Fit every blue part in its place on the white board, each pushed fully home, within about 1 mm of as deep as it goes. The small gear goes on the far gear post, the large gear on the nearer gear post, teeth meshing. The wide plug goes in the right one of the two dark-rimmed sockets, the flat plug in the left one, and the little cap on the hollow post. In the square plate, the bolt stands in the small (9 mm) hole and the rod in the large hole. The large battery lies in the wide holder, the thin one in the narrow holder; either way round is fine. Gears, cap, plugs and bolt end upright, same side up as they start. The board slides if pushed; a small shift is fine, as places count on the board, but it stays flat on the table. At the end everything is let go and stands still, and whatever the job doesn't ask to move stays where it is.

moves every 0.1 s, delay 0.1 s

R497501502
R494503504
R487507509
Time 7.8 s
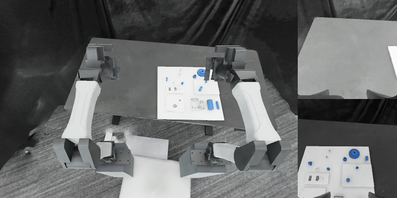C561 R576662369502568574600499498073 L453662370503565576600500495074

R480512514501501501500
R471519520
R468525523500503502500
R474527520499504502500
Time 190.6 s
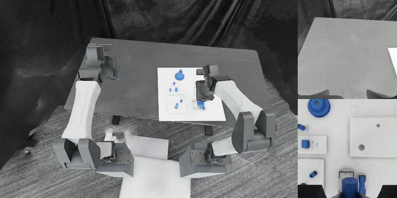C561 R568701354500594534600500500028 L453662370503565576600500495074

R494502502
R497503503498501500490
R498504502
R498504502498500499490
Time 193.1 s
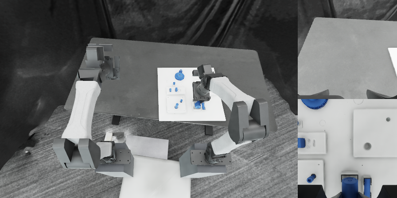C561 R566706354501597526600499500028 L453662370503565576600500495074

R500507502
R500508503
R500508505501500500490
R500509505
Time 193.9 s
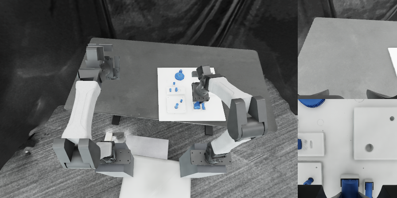C561 R566710354502596526600498499028 L453662370503565576600500495074

R500500502509500501490
R500499503507501501490
R500500502504500501490
R500500501503500500490
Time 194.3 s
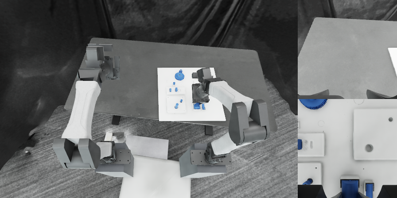C561 R566710354502595531600499499028 L453662370503565576600500495074

R500500501503500500490
R500500499501500500490
R501501497499500500490
R501501497498500500516
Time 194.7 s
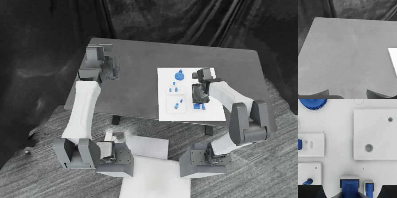C561 R566710354502595532600499499028 L453662370503565576600500495074

R501501497498500500516
R501495497498500500515
R501489497
R501477497500500500500
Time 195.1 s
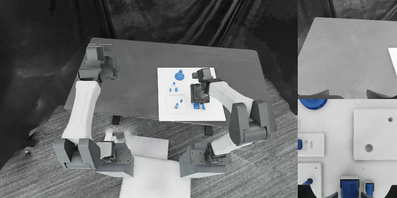C561 R566710354502595532600499499044 L453662370503565576600500495074

R501465498502500500500
R502451499509500500500
R503444500513500500500
R509439504516501499531
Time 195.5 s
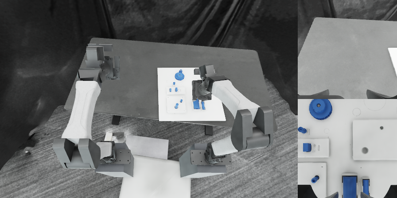C561 R566697356501591541600499499043 L453662370503565576600500495074

R513437510517501499531
R518438517518500499519
R522440520518500498500
R522448519516499498500
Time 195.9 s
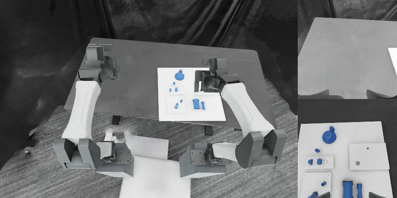C561 R571676362502579561600500496075 L453662370503565576600500495074

R518453518515498498500
R513464514512497499500
R508471512509496499500
R503481507506496499500
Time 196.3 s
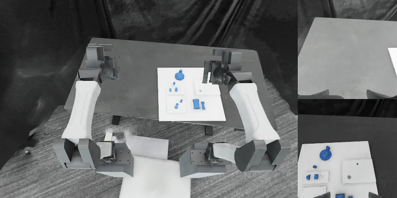C561 R576665367505570571600499494074 L453662370503565576600500495074

R500488504503496500500
R499493502502497500500
R499494501
R500494501
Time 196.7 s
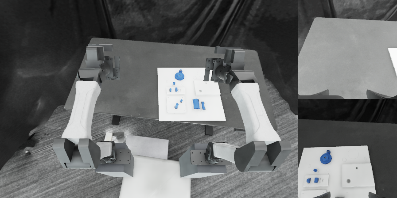C561 R576663368504568573600499495074 L453662370503565576600500495074

R500494501
R500495501
R500496500
hold
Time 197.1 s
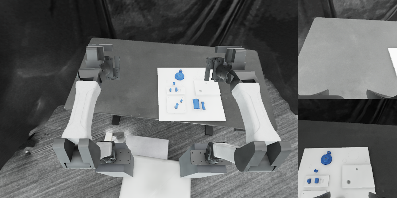C561 R576662369503567574600499497074 L453662370503565576600500495074

hold
hold
hold
hold
